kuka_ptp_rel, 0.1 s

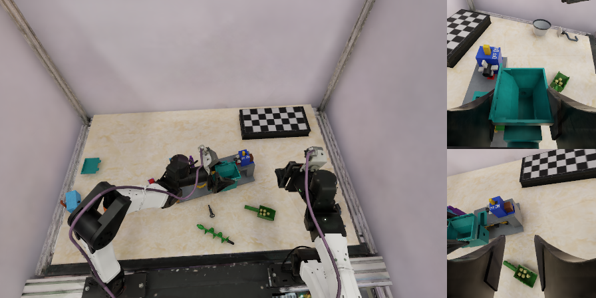R joints -4 37 32 -11 -14 13, 282 -272 229, 94 20 -29, 10 -95 -30, 46. L joints -40 106 53 46 35 1, 321 -87 162, 25 -96 -11, -96 -26 8, 66. Camera -131 -43 983, 56 -3 -83, -6 -100 0

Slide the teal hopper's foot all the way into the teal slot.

R: GRIP(46.6)
L: PTP_REL {A1 -0.07, A2 -0.12, A3 -0.08, A4 -0.07, A5 -0.28, A6 0.01}
L: GRIP(24.6)
